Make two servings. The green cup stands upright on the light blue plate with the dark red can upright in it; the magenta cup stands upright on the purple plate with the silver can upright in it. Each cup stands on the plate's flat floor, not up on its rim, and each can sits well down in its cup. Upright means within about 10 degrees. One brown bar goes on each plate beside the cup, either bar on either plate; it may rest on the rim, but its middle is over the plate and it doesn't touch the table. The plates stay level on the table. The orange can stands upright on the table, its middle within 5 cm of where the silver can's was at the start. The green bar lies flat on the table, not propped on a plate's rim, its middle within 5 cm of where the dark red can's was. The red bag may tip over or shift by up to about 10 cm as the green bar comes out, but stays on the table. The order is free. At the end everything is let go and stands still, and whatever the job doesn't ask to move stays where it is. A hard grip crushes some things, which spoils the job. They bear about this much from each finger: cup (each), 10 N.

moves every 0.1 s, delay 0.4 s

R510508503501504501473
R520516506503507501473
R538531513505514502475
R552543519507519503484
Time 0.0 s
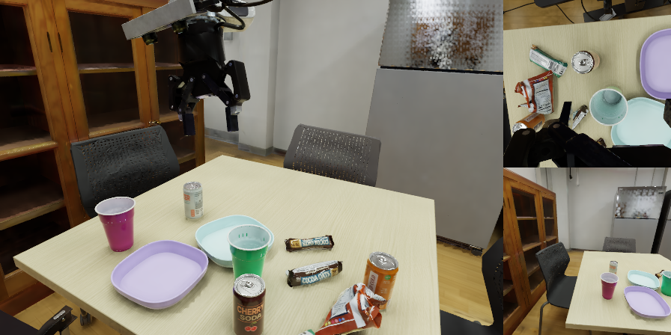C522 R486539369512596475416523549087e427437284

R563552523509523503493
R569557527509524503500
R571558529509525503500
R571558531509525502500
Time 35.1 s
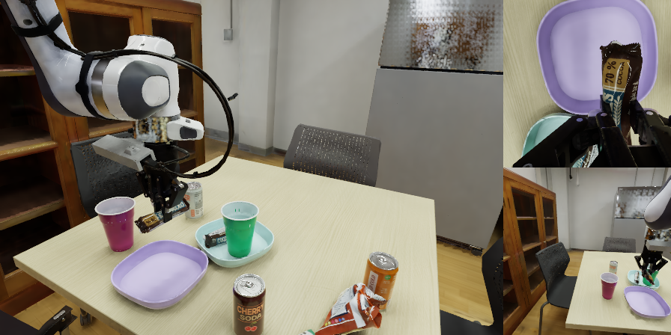C522 R454590388499600499417499556021e436442311

R501550506
R502538509
R501528511
R501520512
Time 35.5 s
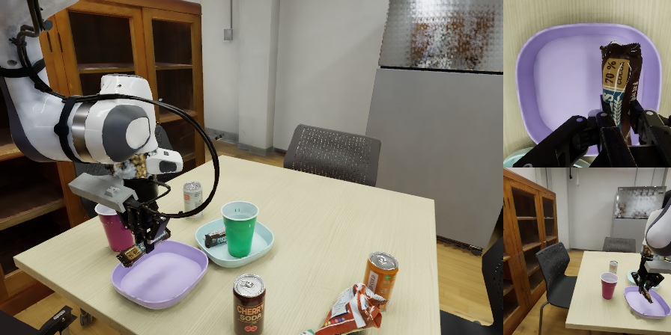C522 R447608382500600500412500547021e438448322

R501514511
R501508510
R501505509
R501503508
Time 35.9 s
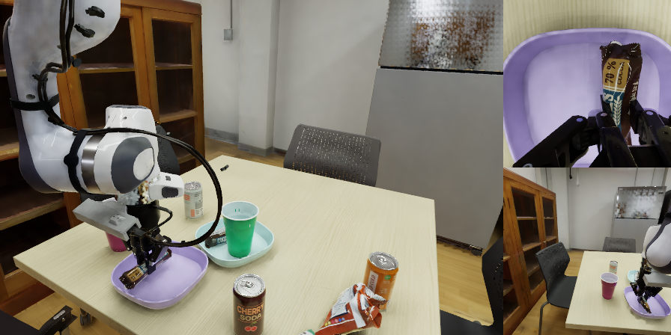C522 R447618382499600499412500547021e440454331

R500502508
R500502508
R500502508
R500502506
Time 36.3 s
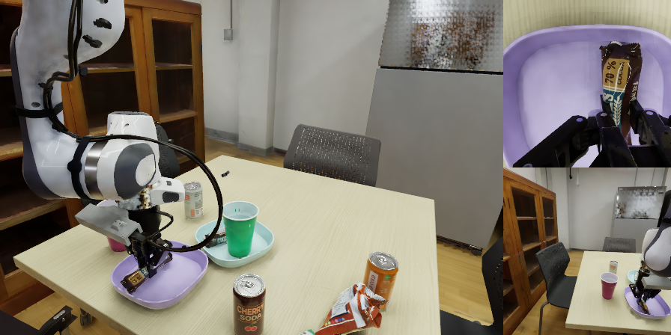C522 R447620382499600499412500547021e441456333

R500502504
R500501502
hold
hold
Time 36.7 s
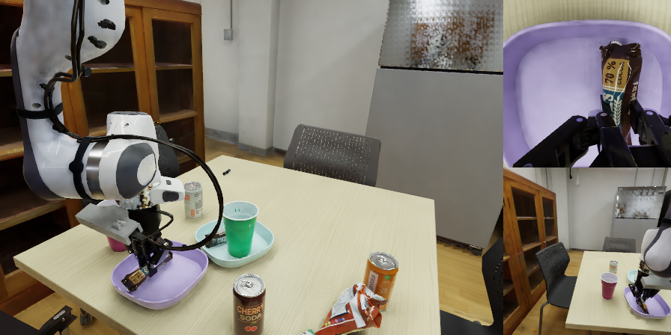C522 R447620384500600500412500547021e440456334

hold
hold
R500499499500500500521
R500499499500500500521
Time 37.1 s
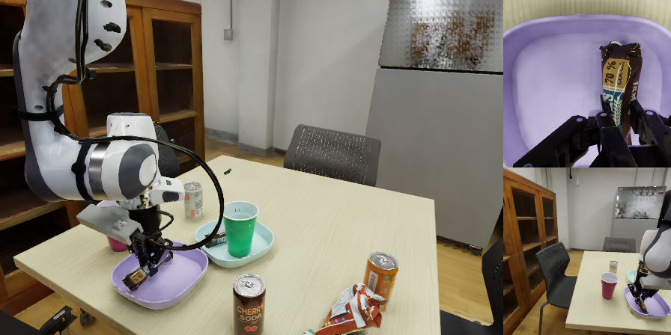C522 R447620384500600500412500547021e440456334

R500499499500500500521
R500499499500500500514
R500499499500500500506
hold
hold
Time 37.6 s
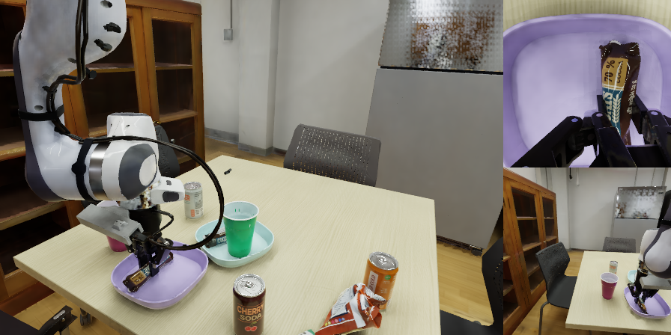C522 R447620384500600500412500547036e440456334

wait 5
R500487499
R500476499
R500453499
R498435496
R494422504499494503500
R489415511500487506500
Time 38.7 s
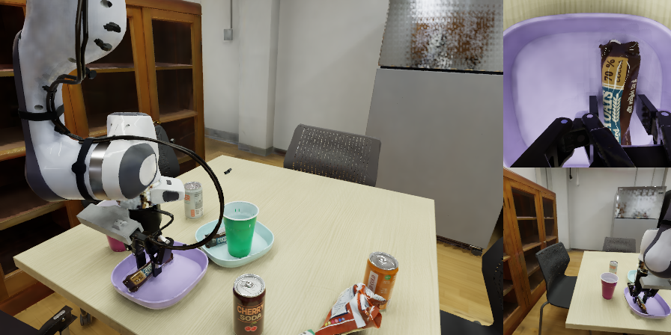C522 R447619385501600501412500547042e440455332

R480428527501476510488
R473444540502467514488
R470466549501464516490
R469482555500464517500
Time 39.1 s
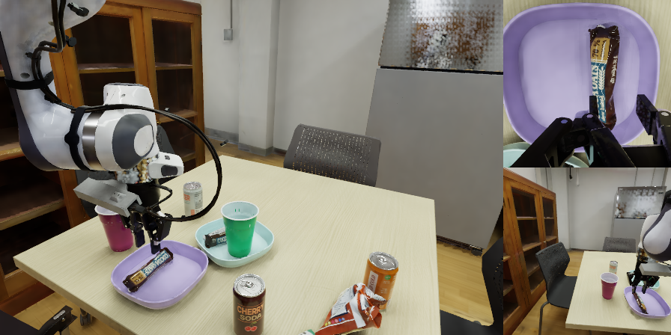C522 R446602390499600503410498544042e438447321

R472494552499468517500
R474502549498471517500
R479512537497480514500
R484518527497487511500
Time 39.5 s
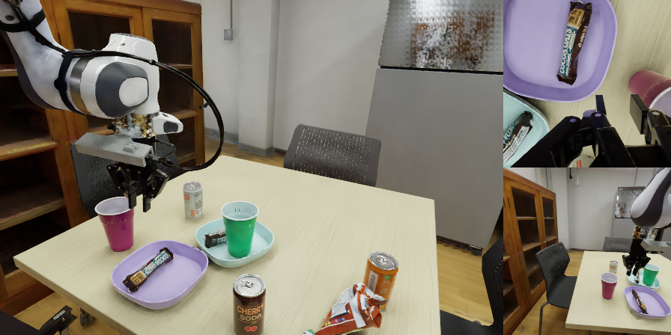C522 R439586401488599504402488513030e435443314

R488516517498492509500
R490511510498495507500
R492504507499496506500
R493500505499497505500
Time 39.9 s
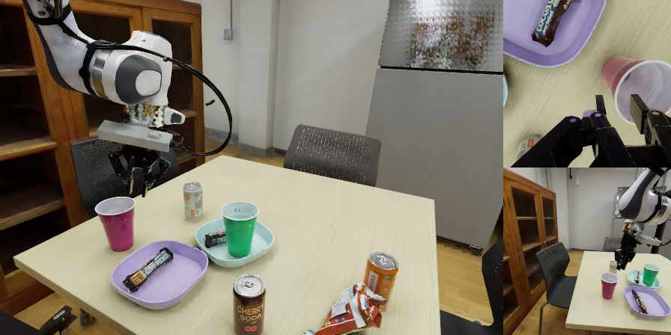C522 R435586411480598499402480492030e439447320

R494498504499498505500
R494498504499498504500
R495499503499499504500
R496500503499499503500
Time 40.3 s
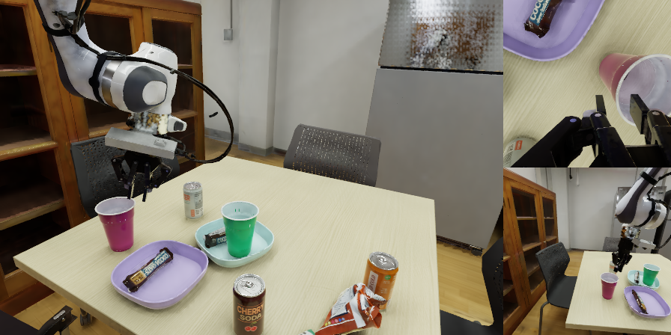C522 R434590413477597498403477489030e442450325

R497501501
R498501501
hold
hold
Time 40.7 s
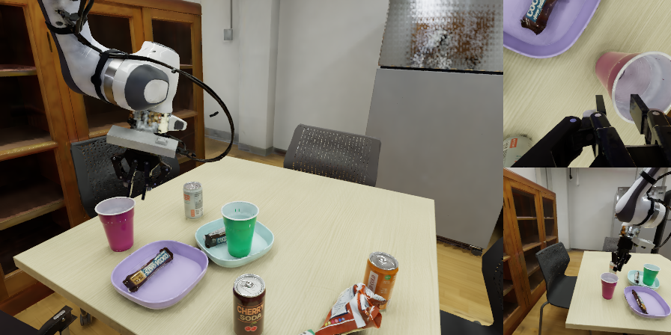C522 R433589414474597497404474488030e442450325

hold
hold
R498508498
R496516498
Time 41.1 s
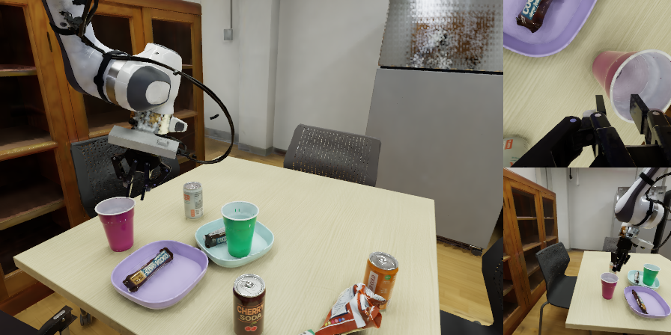C522 R432590414473596496405473487030e443451326

R494527498
R494536500
R495536503
R496534504
R500523505502500497477
R502514506503500497477
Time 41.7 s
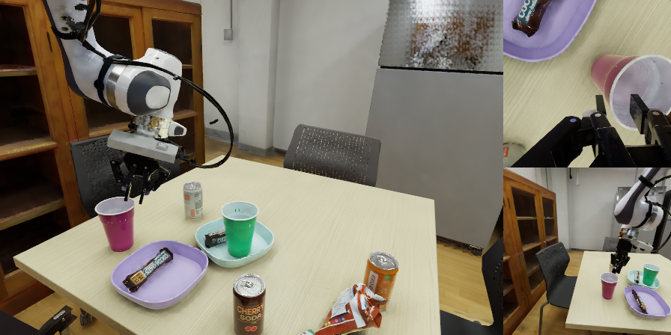C522 R431593413472596495405471488030e444452328

R505507506503500496479
R505504505503499496489
R505503504502499496500
R505503504502499496500
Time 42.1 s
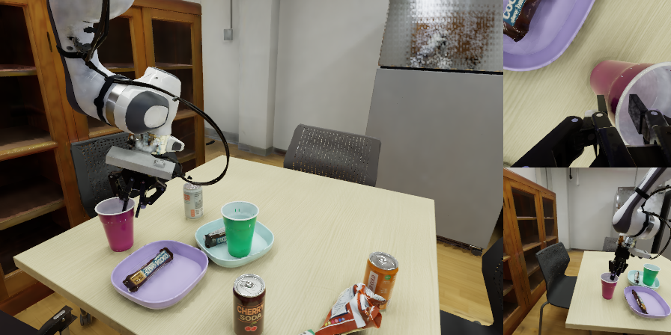C522 R428601413470595494406469489018e446456332

R504503503502499497500
R503503502
R501502500
R501502499
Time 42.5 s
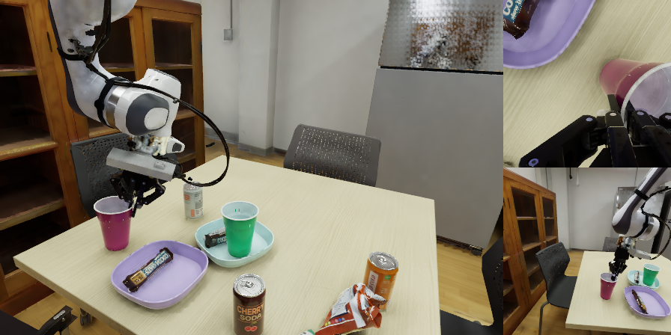C522 R429602414471596495405471488007e446457333

R500501498
hold
R494495497
R489490495
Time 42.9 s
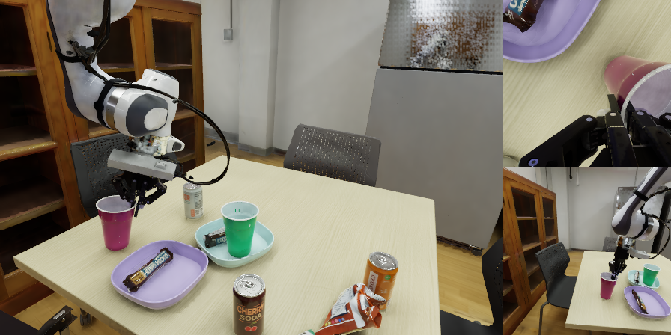C522 R430602415473596497405472486007e446457333

R485482494
R483473493
R487466492
R490462490
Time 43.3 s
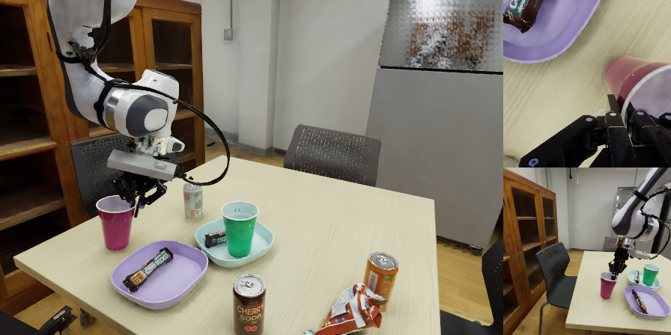C522 R429602414473596496405472487007e445456333

R501463484
R509466478
R524470468498501502500
R537472459498501502500
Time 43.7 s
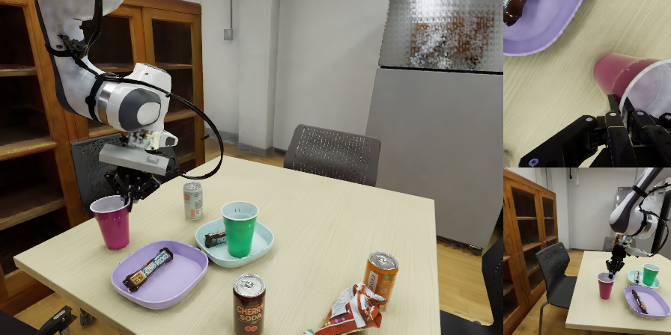C522 R425597416474596498405474486007e443454331

R546474452498500502500
R550474449498499502500
R549473448498498503500
R547473449499498503500
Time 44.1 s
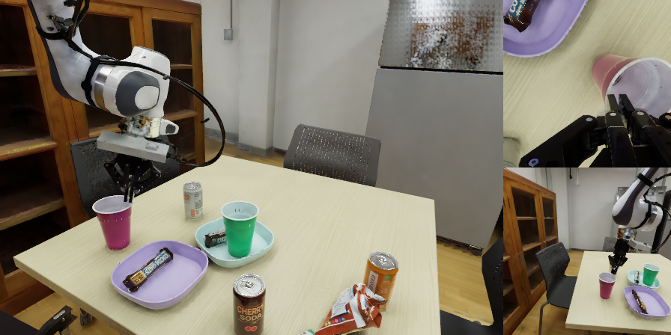C522 R431590412475597498404475488007e442449324

R546475450499498503500
R545477450500498503500
R543487451500498503500
R542497453500499503500
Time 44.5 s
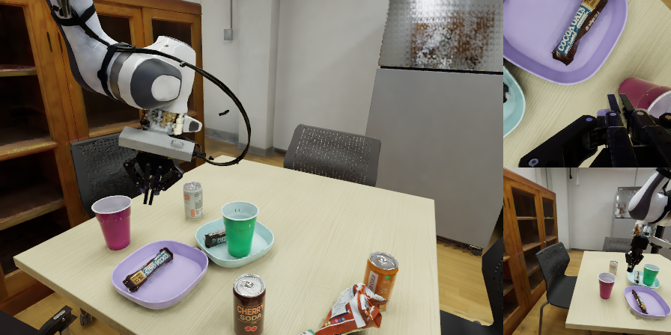C522 R448586400475597497404475489007e442445315

R532516460500499504500
R524531467500498504500
R513538479501498503500
R506542490501498503500
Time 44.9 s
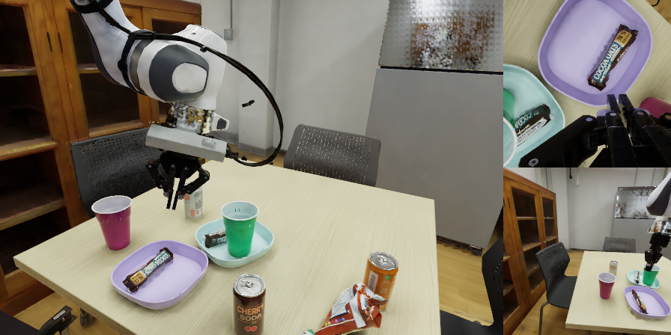C522 R462583389476597497404476489007e442442309

R501536496501498502500
R500529499501498502500
R501520500
R502513501
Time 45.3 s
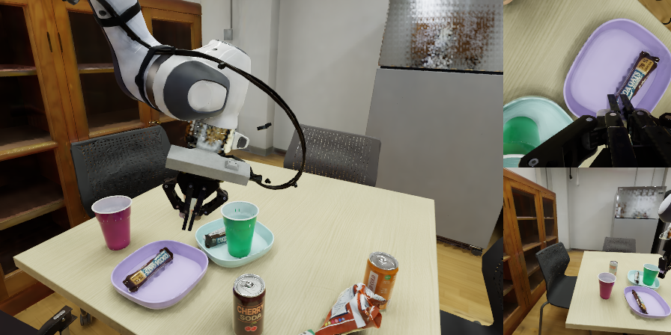C522 R471592379475597496404474489007e446444310

R503506502
R503502502
R503500503
R503499503
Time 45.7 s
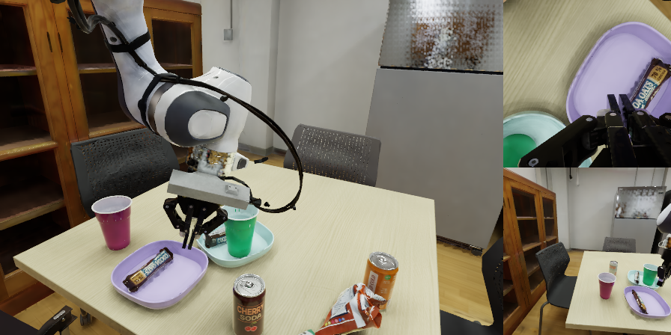C522 R470600379474596496404474490007e450447314

R503499502
R503500502
R502500502
hold
hold
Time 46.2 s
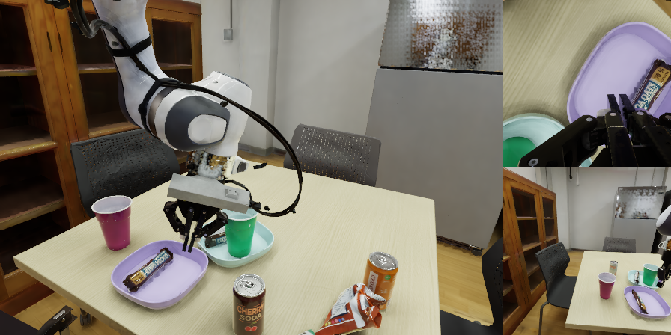C522 R470600379474596496404474489007e451447315

hold
R498499500
R497499500
R497499500
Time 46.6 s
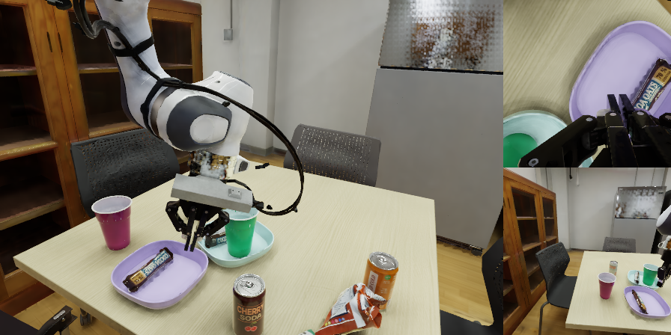C522 R471600379474596496404474487007e452448315

R497499500
R498499500
R498499499
R499499499
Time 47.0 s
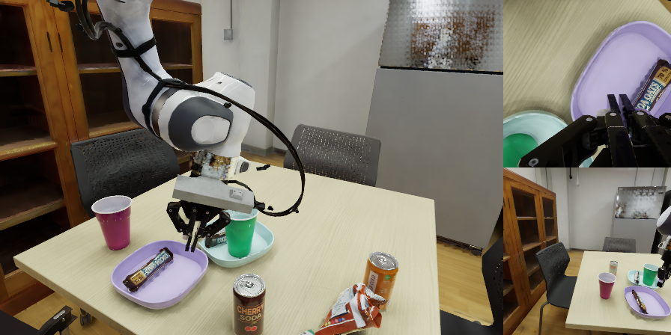C522 R471601379474596496404473487007e452448315

hold
R489495507500500501523
R479491514500500501523
R464485528500500501520
R453480538499501500512
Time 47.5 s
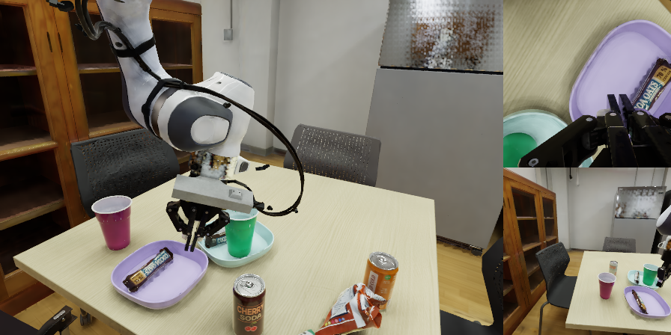C522 R471601379473596497405473487007e452448315

R444476546
R440473550
R440473549
R443473548
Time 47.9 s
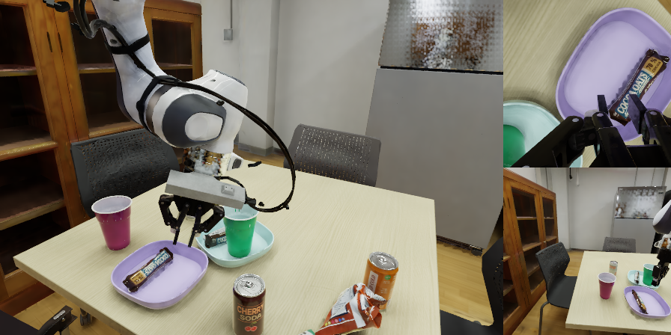C522 R463599385471596497405471486030e450448316

R450476543
R455479540
R463485534
R469491529
